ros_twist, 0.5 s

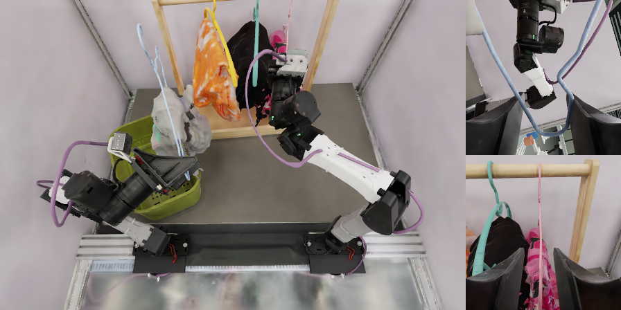R 386 -114 499, 94 -15 32, -15 -99 -1, 35. L 80 117 501, 68 -72 15, -30 -8 95, 51. Camera -175 11 973, 49 3 -87, 0 -100 -4

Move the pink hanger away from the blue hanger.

right_twist: {linear: {x: 0.002, y: 0.002, z: -0.001}, angular: {x: 0.00, y: 0.01, z: 0.00}}
right_gripper: {position: 0.036}
left_twist: {linear: {x: 0.000, y: 0.001, z: -0.004}, angular: {x: 0.02, y: 0.00, z: 0.01}}
left_gripper: {position: 0.011}
